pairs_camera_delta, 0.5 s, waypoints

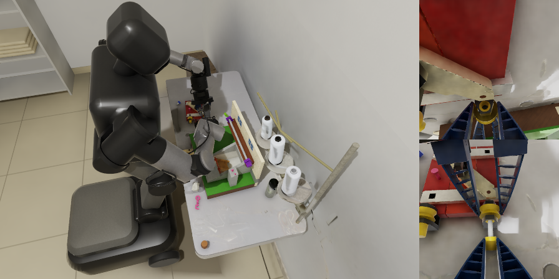R -20 -87 1380, -8 -18 98, 99 -8 7, 12. L -26 -131 1406, 14 90 40, 99 -14 -4, 26. Camera 1085, 0 -59 -80

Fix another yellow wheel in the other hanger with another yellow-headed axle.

R: position x=+0 y=-5 z=-3 rotation rx=+1.0 ry=-0.3 rz=-1.0 grip=-6 | L: position x=-1 y=+1 z=-2 rotation rx=-0.3 ry=+0.0 rz=+0.1 grip=-26
